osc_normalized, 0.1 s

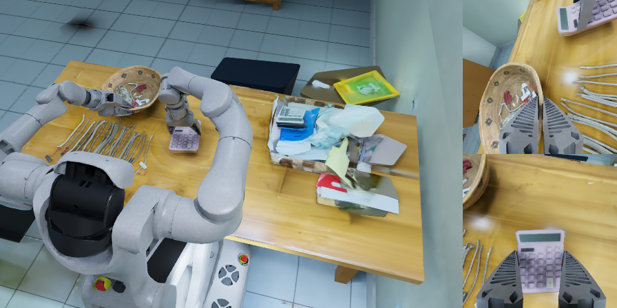R 586 86 53, 26 4 -96, 19 -98 1, 109. L 638 352 65, 57 -30 -77, -82 -22 -53, 8. Camera -274 -334 1150, 58 15 -80, 25 -97 -1

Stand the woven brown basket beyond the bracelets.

[0.009, 0.017, -0.021, 0.000, 0.000, 0.000, -0.70, 0.006, 0.006, -0.019, 0.000, 0.000, 0.000, 0.98]
